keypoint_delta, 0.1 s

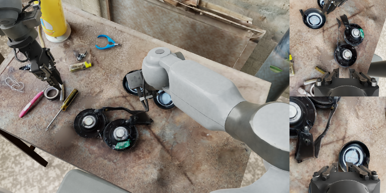R -4 912 470, -14 95 27, -33 -31 89, 23. L -258 789 426, 33 90 -28, 2 -30 -95, 25. Camera 960, 0 90 44, 100 0 0

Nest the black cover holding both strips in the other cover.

R502500494499499510501500501 L500500500500499496500501504
